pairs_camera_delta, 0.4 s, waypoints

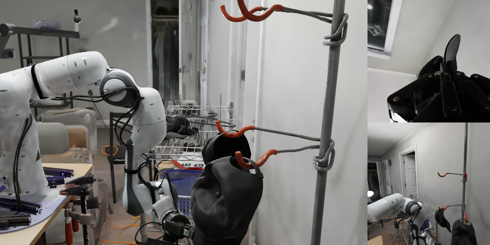R 27 312 978, 35 -8 -93, 90 32 31, 6. Camera 417, 0 -97 -23

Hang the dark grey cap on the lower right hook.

position x=+1 y=+0 z=+0 rotation rx=+0.0 ry=-0.1 rz=-0.1 grip=+40
